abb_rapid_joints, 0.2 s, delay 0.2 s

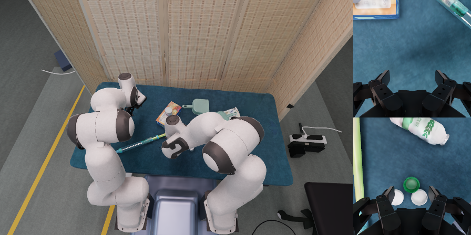R joints 28 7 11 -151 -3 157 59, 327 24 60, -1 -1 -100, -88 -47 1, 63. L joints 5 14 -2 -126 1 140 80, 553 281 128, 0 0 -100, -85 52 0, 85. Camera -154 -3 1208, 52 1 -86, 2 -100 0
T_ROB_R: MoveAbsJ [28.3,6.7,11.2,-151.1,-3.2,157.3,58.9], vmax, fine, tool0;
T_ROB_R: g_MoveTo 63.4;
T_ROB_L: MoveAbsJ [5.2,13.7,-2.0,-126.3,0.5,140.1,79.6], vmax, fine, tool0;
T_ROB_L: g_MoveTo 85.0;

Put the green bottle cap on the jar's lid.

T_ROB_R: MoveAbsJ [29.0,11.8,9.7,-150.7,-5.8,161.8,60.6], vmax, fine, tool0;
T_ROB_R: g_MoveTo 63.5;
T_ROB_L: g_MoveTo 84.6;
